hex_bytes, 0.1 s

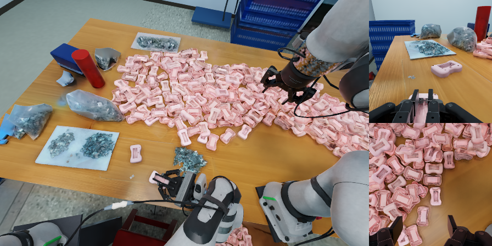R 348 380 327, 17 97 20, 76 0 -65, 71. L -62 680 94, -89 25 39, 40 0 91, 18. Camera 710, 8 88 48, 100 -9 0

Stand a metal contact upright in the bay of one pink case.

800800800800800800338800800800800800800A41
